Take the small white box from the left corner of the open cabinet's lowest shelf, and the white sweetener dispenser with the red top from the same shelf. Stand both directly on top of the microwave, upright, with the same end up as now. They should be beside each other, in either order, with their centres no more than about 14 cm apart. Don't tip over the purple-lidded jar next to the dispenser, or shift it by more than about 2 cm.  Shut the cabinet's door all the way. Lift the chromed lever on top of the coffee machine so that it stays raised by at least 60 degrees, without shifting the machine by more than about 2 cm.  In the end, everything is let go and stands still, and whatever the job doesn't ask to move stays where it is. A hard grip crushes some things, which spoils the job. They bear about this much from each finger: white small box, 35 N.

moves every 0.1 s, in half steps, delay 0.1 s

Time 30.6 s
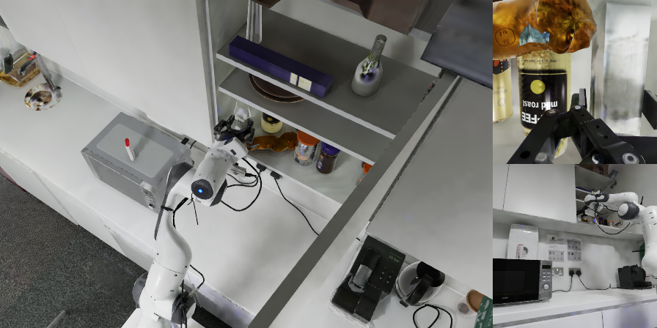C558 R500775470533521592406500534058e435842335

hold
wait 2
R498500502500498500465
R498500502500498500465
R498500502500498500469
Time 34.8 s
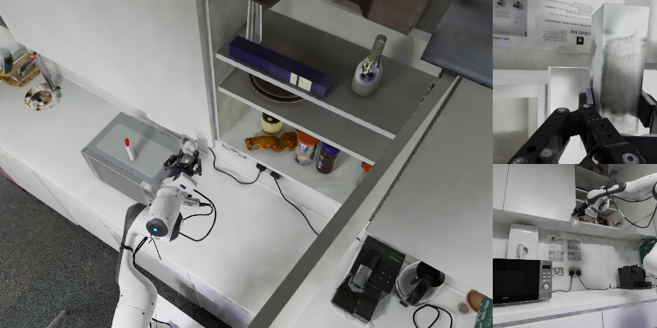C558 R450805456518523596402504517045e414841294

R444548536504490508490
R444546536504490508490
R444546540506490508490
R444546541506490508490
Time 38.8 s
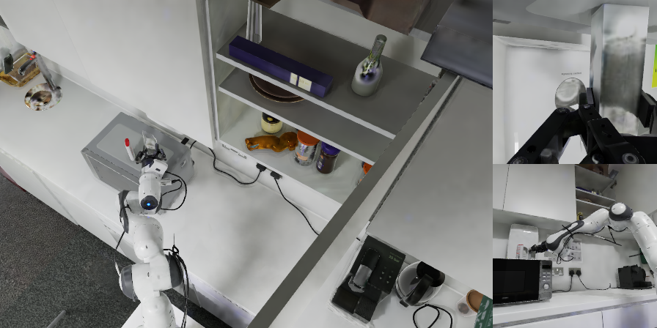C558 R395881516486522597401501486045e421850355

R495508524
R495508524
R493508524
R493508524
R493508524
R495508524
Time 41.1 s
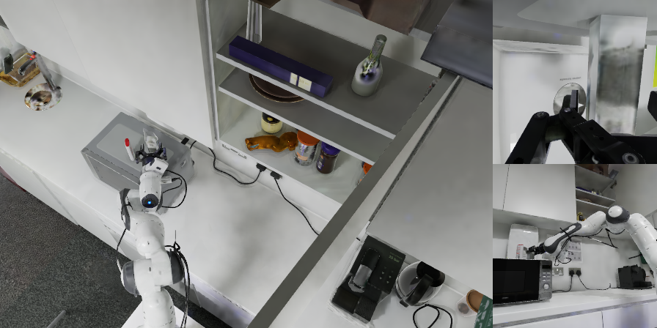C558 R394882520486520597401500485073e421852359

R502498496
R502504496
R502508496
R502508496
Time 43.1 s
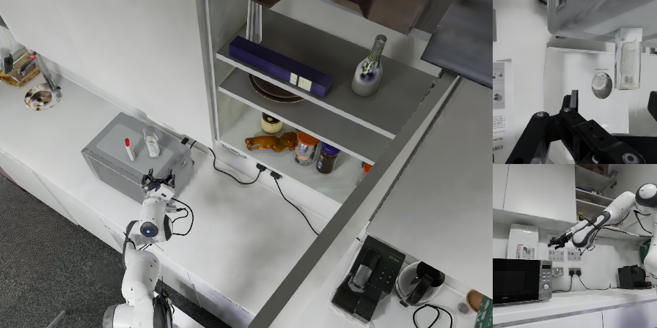C558 R416876477502534594400496504073e415839313

R577506445486530505500
R579504449486530505500
R579504449486530505500
R577502451486530505500
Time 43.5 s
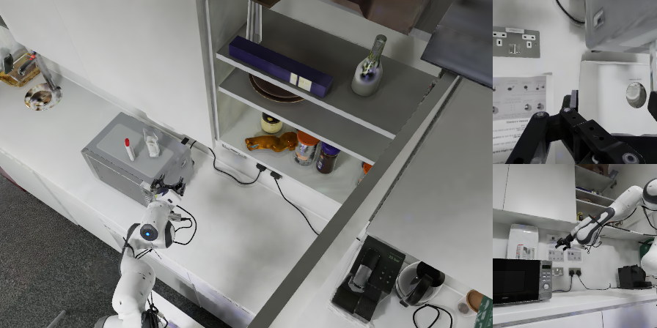C558 R428878470514541590402495518073e409840306

R575502453486530505500
R575502453486530505500
R573502455486530505500
R574502457488528505500
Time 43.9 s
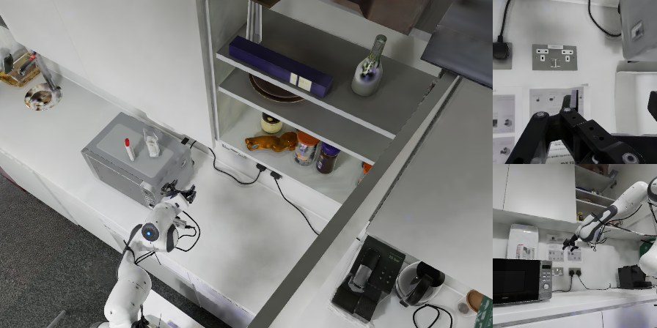C558 R443879462528550582407494536073e402842300

R572500458488526505500
R570502460488524505500
R570502462488522505500
R572500462488522505500
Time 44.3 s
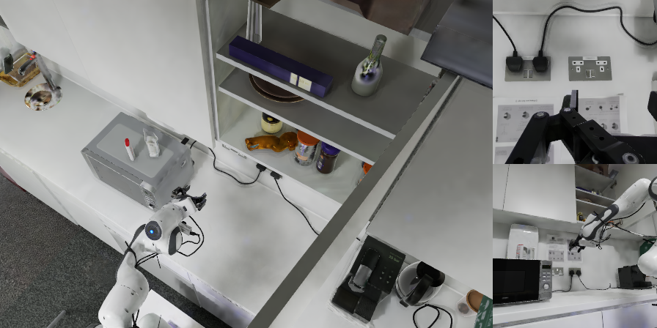C558 R455881455537556574412495547073e398844298

R574498461488520505500
R574498463488518505500
R574496465490518505500
R574494467490516505500
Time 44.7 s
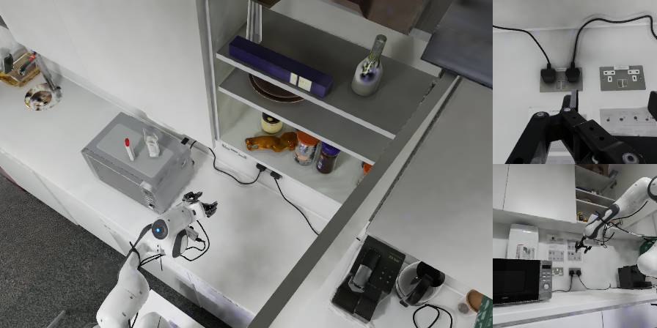C558 R467883446543562565419496558073e395845298

R574494469490514505500
R576492471488512503500
R576492473488510503500
R578490473488506503500
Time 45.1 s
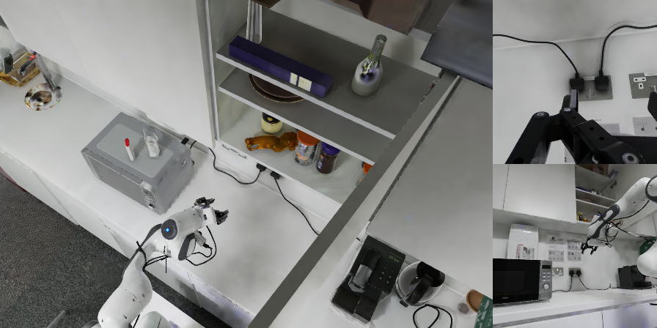C558 R480885438547567557425496566073e395845298

R579492475488504503500
R581492477488504503500
R583494481488502503500
R585496483488500503500
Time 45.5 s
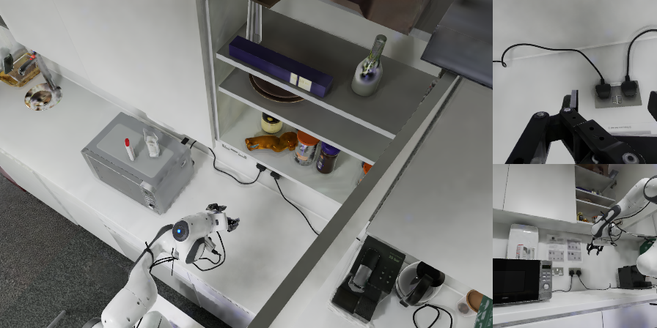C558 R493886429548572550431497572073e397844299

R585496485488498503500
R587496485488498505500
R587496485488496505500
R587494485490496505500
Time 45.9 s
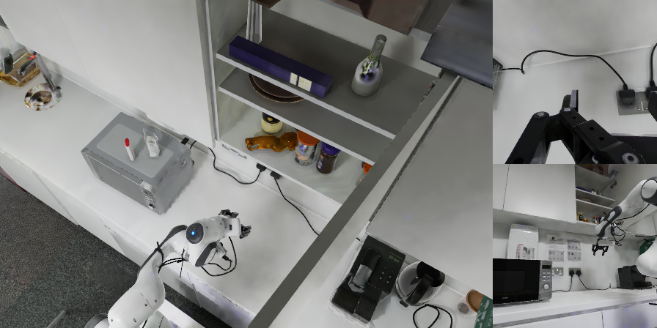C558 R504887422547576545433498574073e400843300

R589494484490494505500
R589496482490494505500
R591496482490492505500
R591496484492492504500
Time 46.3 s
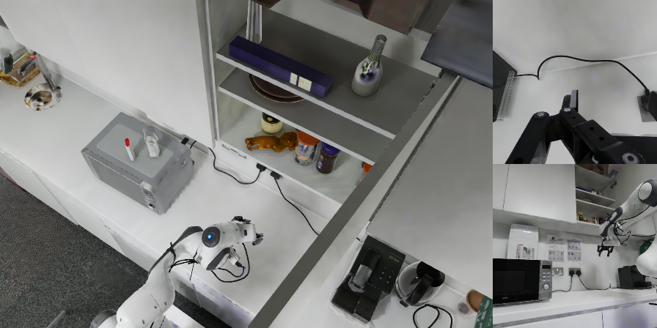C558 R516889414545579541434499575073e405841302

R591496484492492504500
R591496486492492506500
R593496486492492506500
R593496486492492506500
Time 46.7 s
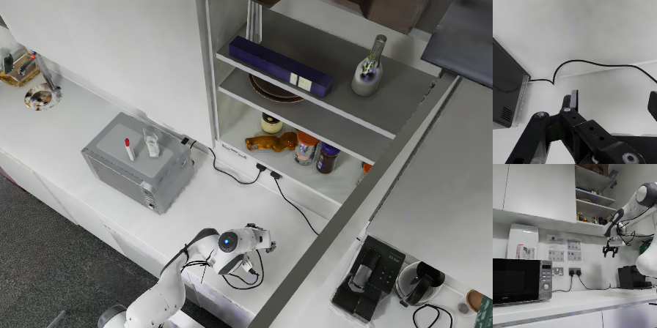C558 R530890405543583537435500576073e412840305

R593496488494492506500
R595496488494492506500
R595496488494492506500
R597496488495492508500
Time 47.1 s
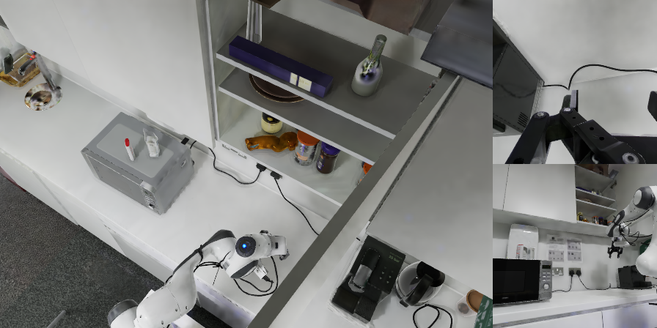C558 R542892397540586533435501576073e418839308

R597496488496492506500
R599496488498492506500
R599498488498492504500
R599498488500490502500
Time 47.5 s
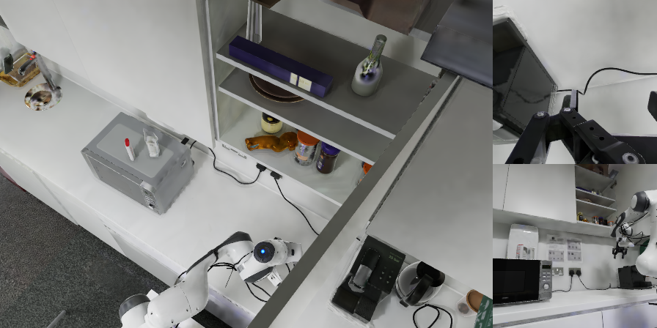C558 R553893390537588531436500577073e425838311

R599498486500490500500
R599498486502490500500
R601498482504490498500
R601498482506490494500
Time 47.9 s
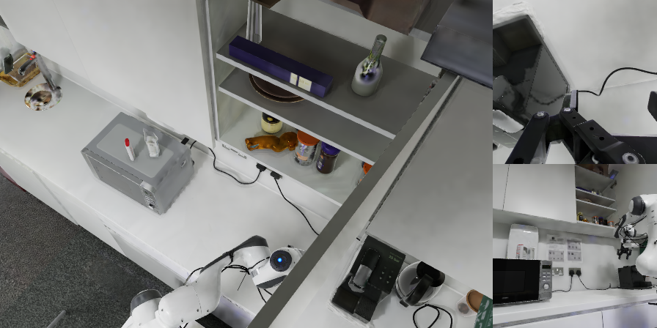C558 R565894383536588531435500576073e432838314

R601498480506490494500
R601498480509488489500
R603498478511488487500
R607498475511490483500
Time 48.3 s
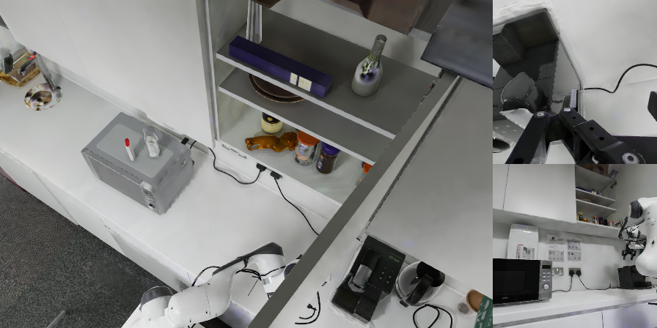C558 R577895373537586535434498575073e438839317

R609498473513490479500
R609498473515490477500
R608498471516490475500
R604498470516490473500
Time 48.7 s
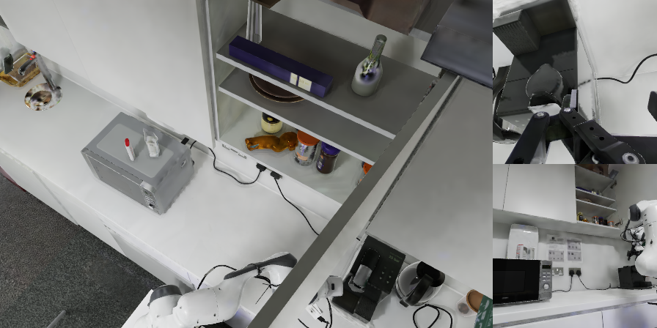C558 R588896365542580542432497573073e444840318

R599496474516490473500
R589496480514492475500
R579494487511492477500
R570494494509494479500
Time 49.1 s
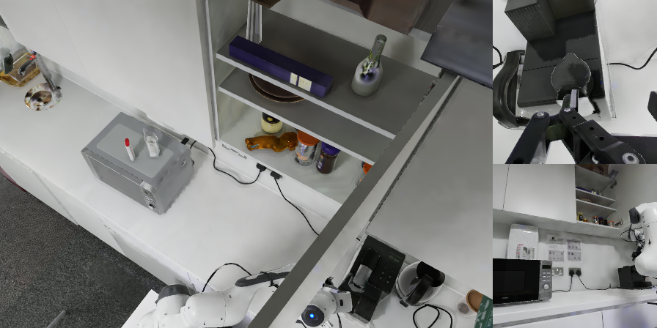C558 R596897358547573549430496572073e448842319

R560492500507494482500
R556494503505496484500
R552494505505496484500
R552494505505496484500
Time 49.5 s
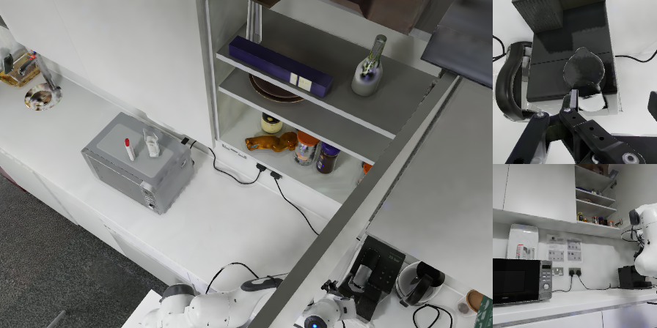C558 R599897357548570552429496571073e450842319

R550494503503496484500
R550494501503496484500
R550494501503496484500
R546494505503498486500
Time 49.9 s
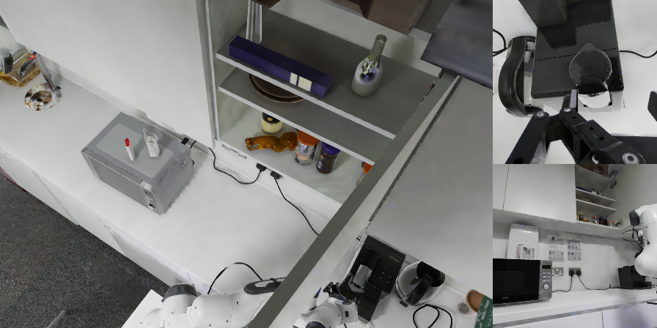C558 R602897355550567555429497570073e451843319

R543496509501498488500
R537496512499498490500
R535494514499498490500
R535494514499498490500
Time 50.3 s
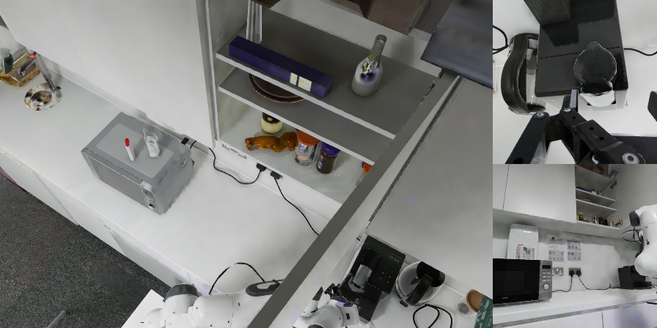C558 R602897354551567555429497570073e452843319

R535494514499498490500
R531498512500498492500
R523500511500498494500
R512500507
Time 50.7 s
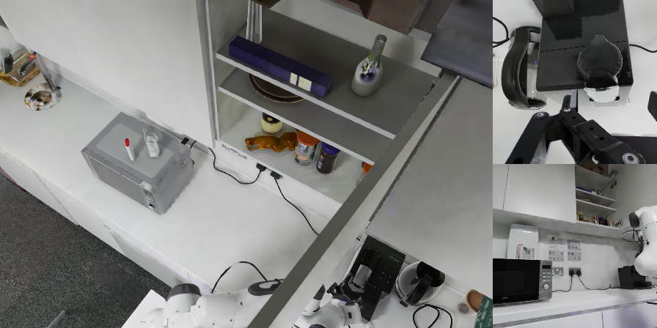C558 R606897356552565555428499569073e454844320

R504498502
R498496498
R496496498
R494496498
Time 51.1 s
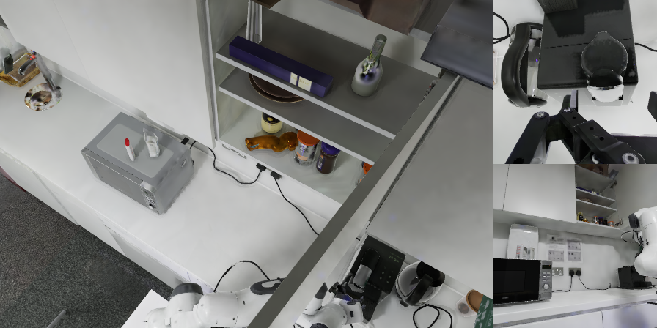C558 R607897356553564555428500569073e456844321

R494498500
R492498500
R492498500
R492498500
R492498500
R492500500
R494500500
R494502500
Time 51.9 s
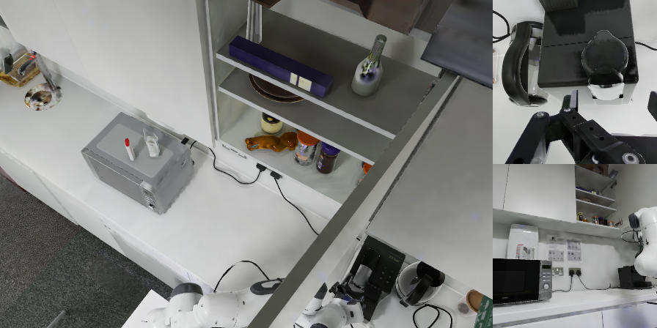C558 R607896356553564555428500569073e455844320

R494504500
R494504500
R494504500
R496502500
hold
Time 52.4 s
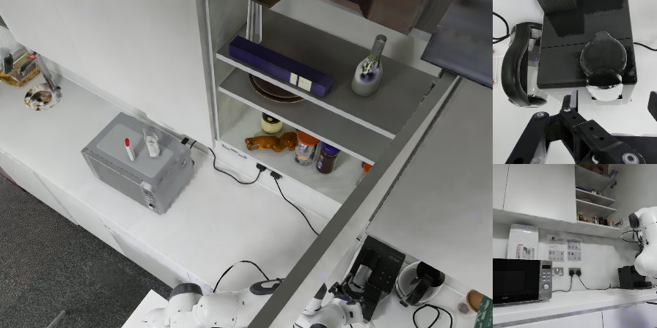C558 R607897356553564555428500569073e455844320

hold
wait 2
R506504504502494498500
R510508507506490496500
R521516511509480491500
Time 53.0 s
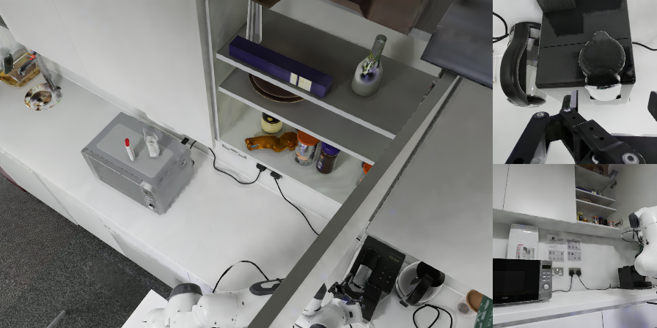C558 R606896357552563557426500568073e455844320

R531524510511474489500
R545530517511472489500
R558530526511474489500
R564524536507480492500
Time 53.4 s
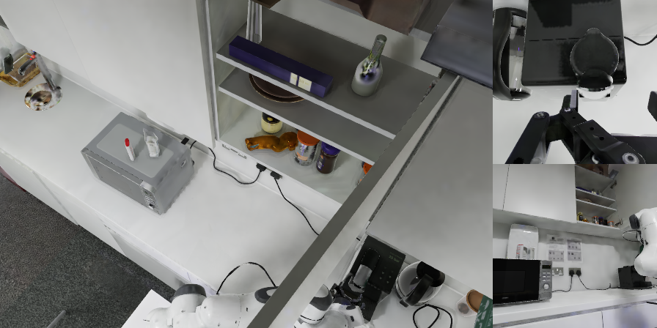C558 R607899359547556568418499557073e459846320

R563520540504488494500
R556514539502492496500
R546510531500494496500
R542506523
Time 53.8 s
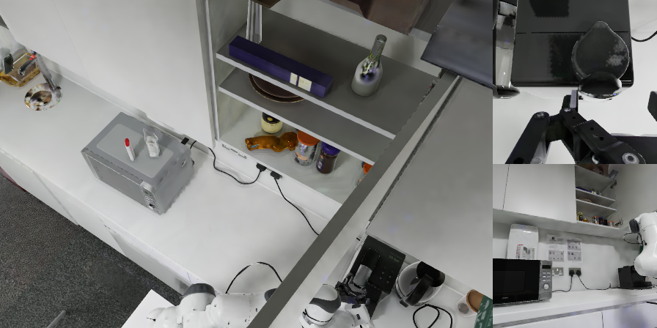C558 R612902365544554572415499553073e466850322

R537506518
R535506516
R533508518
R533508518
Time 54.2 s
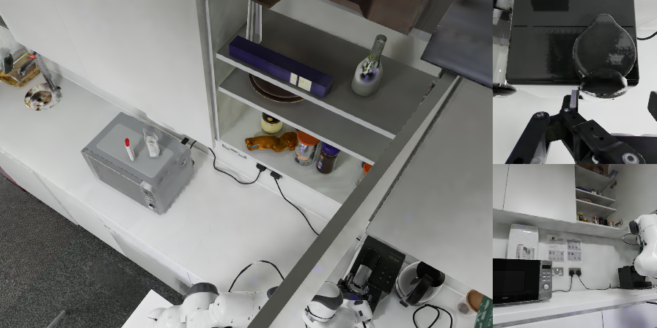C558 R614902367544553572415500552073e468851323

R533508516
R531508512
R527506508
R524506507
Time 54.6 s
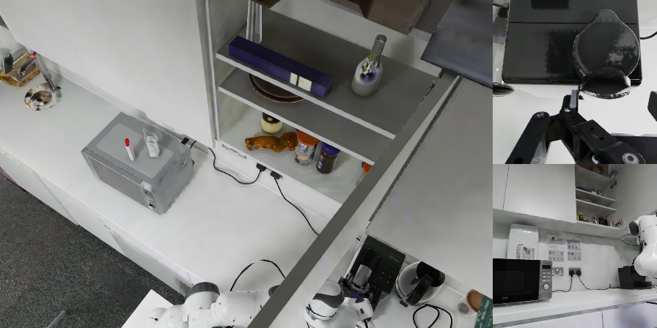C558 R615903368544553572414501552073e469852323

R524504505
R522504505
R522506505
R520506503
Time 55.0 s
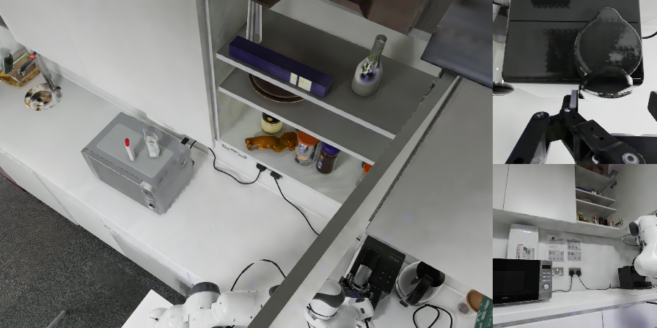C558 R616903369544553572414501551073e470853324

R516506501
R510502499
R504498498
R500496496
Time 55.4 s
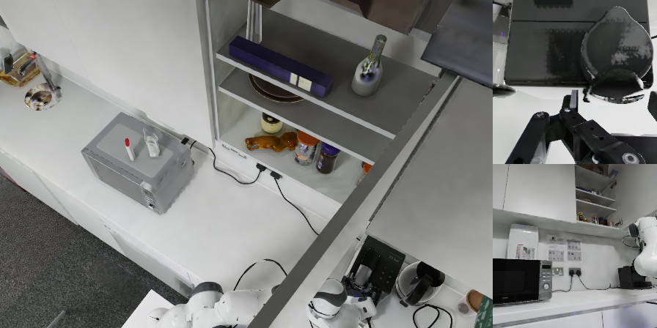C558 R618904369544553572415501552073e472854324

R498496496
R496498496
R494500498
R494500500
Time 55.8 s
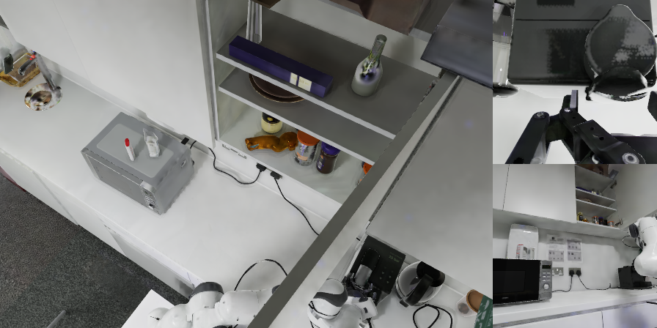C558 R619903369544553572415500552073e472854324

R494500500
R494500500
R494500500
R496500500
R496500500
R496500500
R496500500
R496500500
R496500500
R496500500
R496500500500500500460
R496500500500500500460
R496502500500500500460
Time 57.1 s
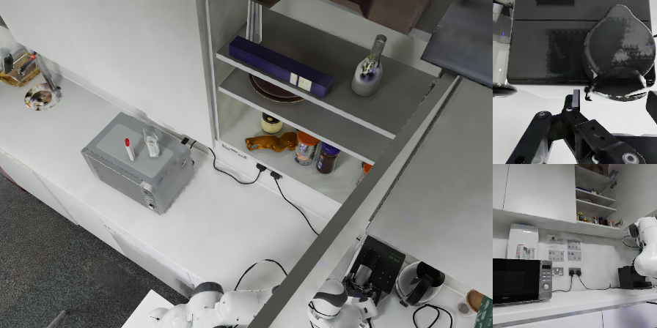C558 R618903369544553572414500552055e472854324

R496502500500500500466
R500502498500502500475
R500502498500502500475
R500502498500502500475
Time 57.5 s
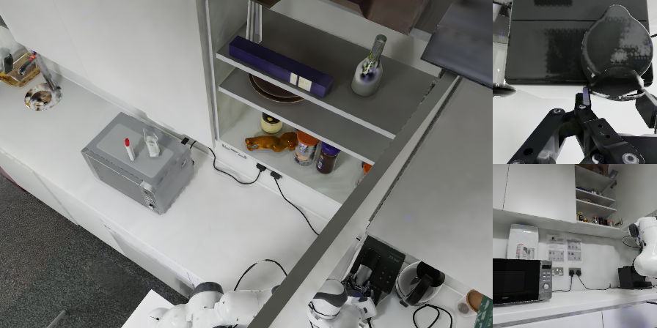C558 R618903369544553572414500552051e472854324

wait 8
R502484502
R504468506498502500490
R509452511
R513436519496502502490
R520424531
R527414542498500502490
R535414554498500502490
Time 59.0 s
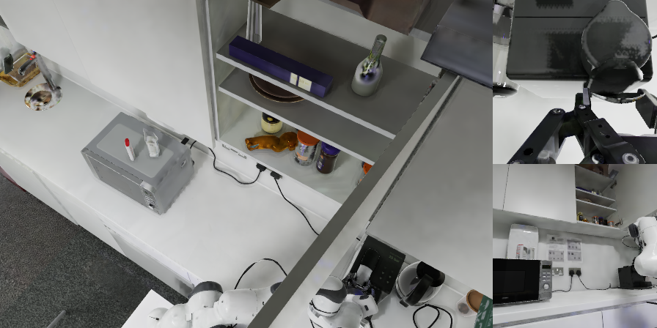C558 R618899370543557570415500553052e472854325

R540424562496498502490
R536444558496498502490
R538460558494498506490
R536470558492498506490
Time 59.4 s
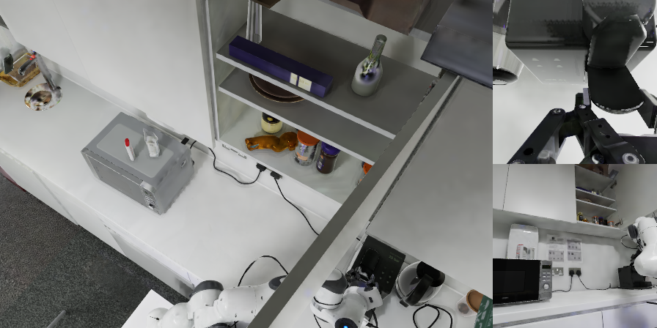C558 R621892373543559568415501553051e473855326

R536476558492498506490
R533482554494498506490
R531488552494496506490
R531494550492496506490
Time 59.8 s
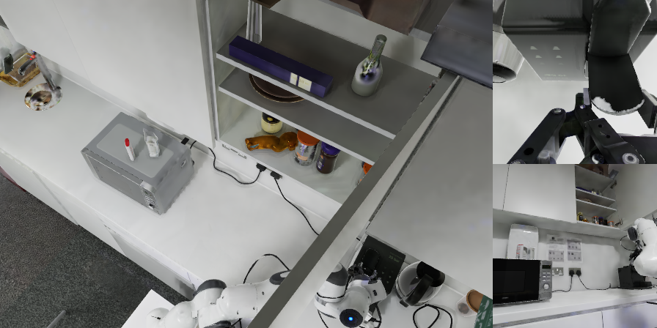C558 R623890376542563566415500553051e476858328

R531498550492496506490
R531500550492498504490
R529502546492498504490
R525506541494498502490
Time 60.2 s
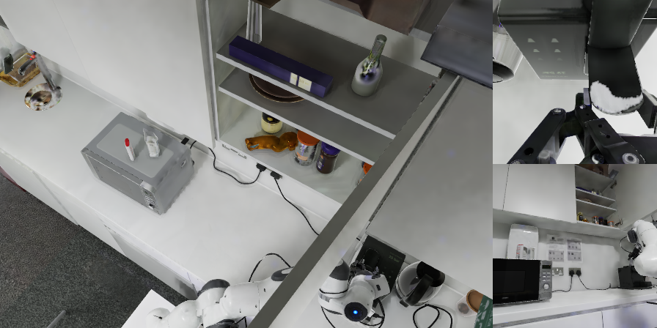C558 R624888379540565564415500553051e479861329

R522508535
R520508531
R518510529
R516510527
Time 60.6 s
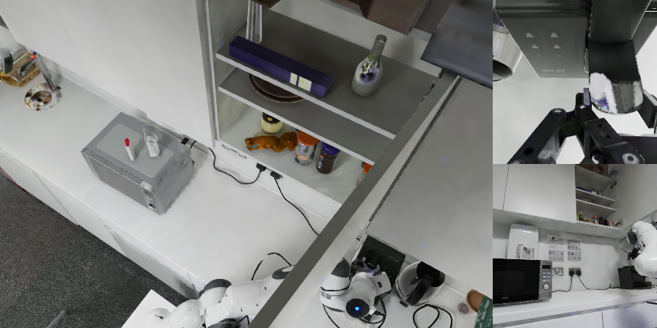C558 R625888380540566564415500553051e481863329

R516510525
R513510521
R513510521
R511512519
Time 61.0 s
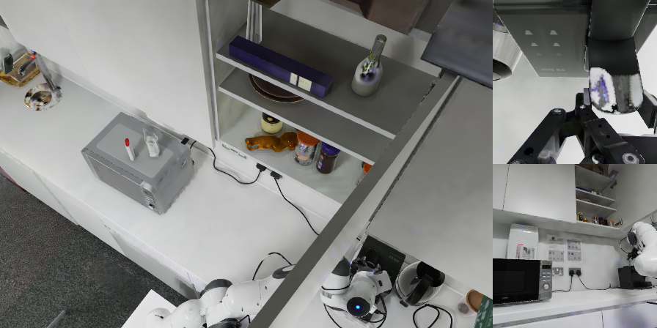C558 R626888381540566564415500553051e482864330

R511512519
R511512517
R511512517
R511512517498498502521
R511512517498498502521
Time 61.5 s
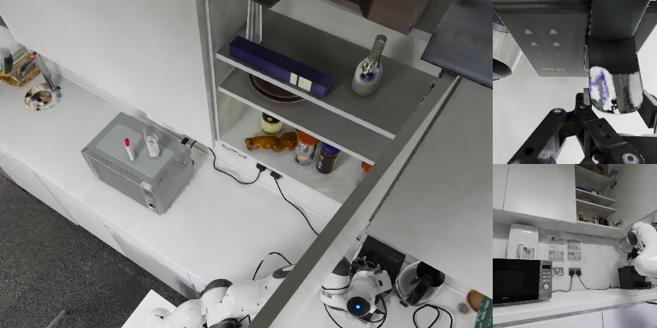C558 R626888382540566564415500553054e482864330

R511512517498498502521
R511506513496498500513
R512496505
R508488498
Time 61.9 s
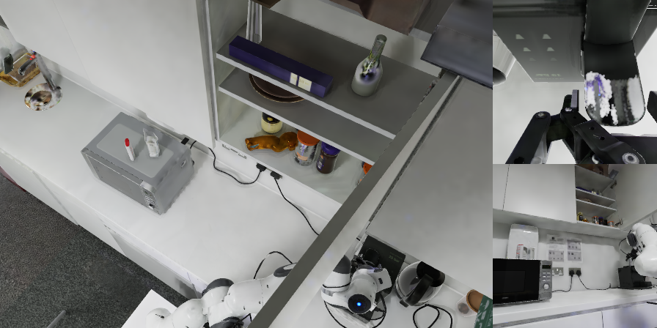C558 R627891385538567563415499553072e484866331

R503484492
R501488490
R499494490
R500500494
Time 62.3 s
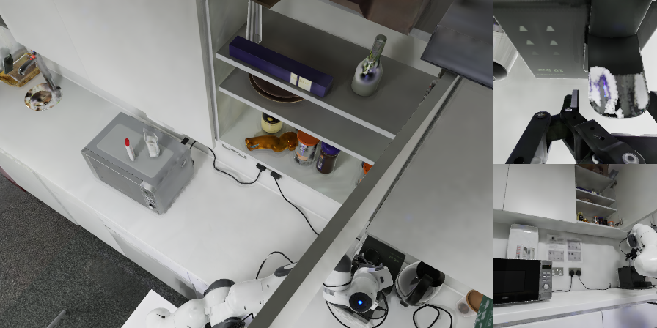C558 R627889383539567563415500552072e484867331

hold
R498504502
R487502485506498498500
R476500467510498493500
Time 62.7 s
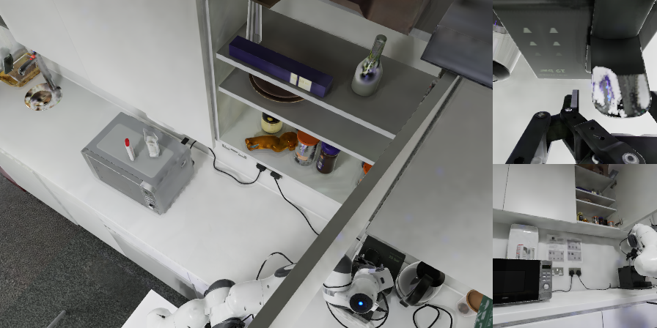C558 R627890382539568563415500553072e483865330

R459492444517498491500
R442480431525496486500
R434474436527496488500
R424456431533492486500
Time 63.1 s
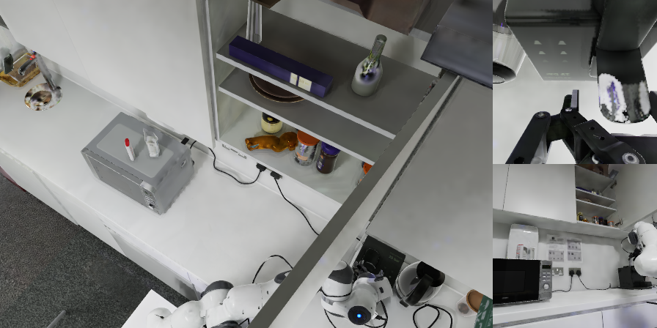C558 R625889374540562568414499551072e480861326

R413440429541488483500
R406430434549484483500
R400422436551480485500
R400420438551480483500
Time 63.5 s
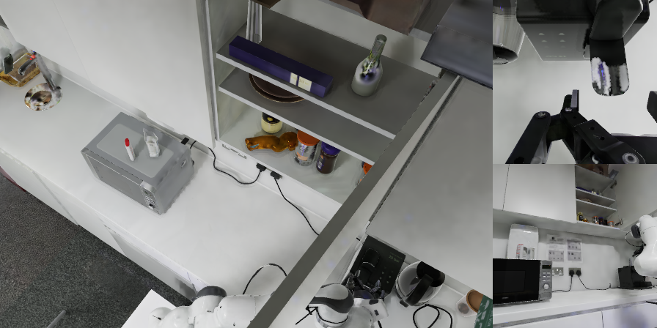C558 R616879363538544581411494545072e472854319

R404418442553480483500
R408418446553482483500
R412418445553482483500
R416418443553484483500
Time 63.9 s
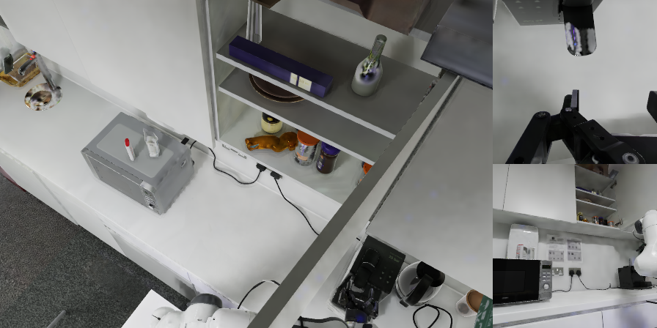C558 R605867352530520593406490532072e467850312

R418416443553484481500
R422414441553486481500
R424414439553486481500
R424412437555486483500
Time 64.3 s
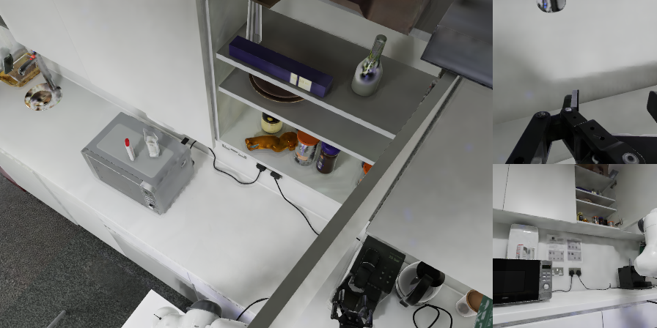C558 R593853341518492598402490518072e465849307

R426412436555488483500
R430414434555488483500
R432416434555488483500
R436418436553488485500
